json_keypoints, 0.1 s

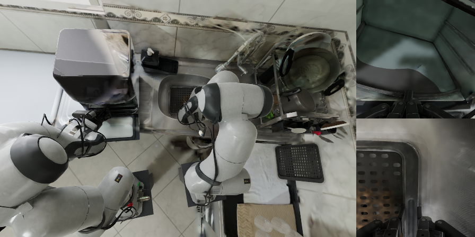R 402 -246 -98, -6 1 -100, -99 16 6, 23. L 461 262 87, 77 -44 -46, -29 -88 37, 0. Camera 97 -13 1014, 25 -12 -96, -16 -98 8
{"right": {"points": [408.4, -247.0, 22.0, 422.7, -249.1, -99.1, 380.5, -242.5, -96.6]}, "left": {"points": [368.3, 315.3, 141.5, 458.1, 253.5, 90.5, 463.9, 271.1, 83.1]}}

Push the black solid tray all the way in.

{"right": {"points": [408.9, -244.9, 20.6, 410.4, -245.0, -99.8, 390.3, -242.0, -98.3]}, "left": {"points": [379.2, 314.7, 140.3, 468.9, 252.7, 89.4, 474.7, 270.3, 82.0]}}
